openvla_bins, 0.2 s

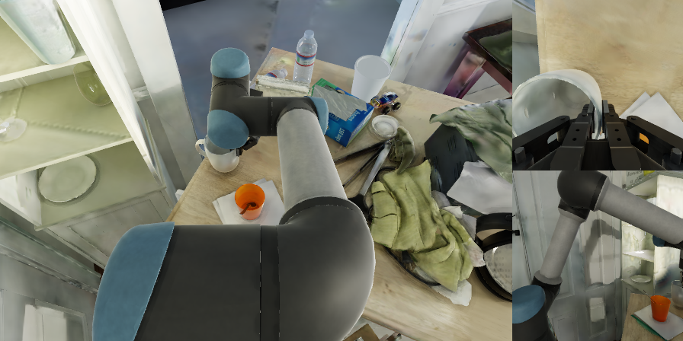R -53 -58 885, -1 53 85, 94 29 -18, 7. Camera 822, 0 -52 -85

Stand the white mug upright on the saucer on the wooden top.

136 116 105 128 128 128 0
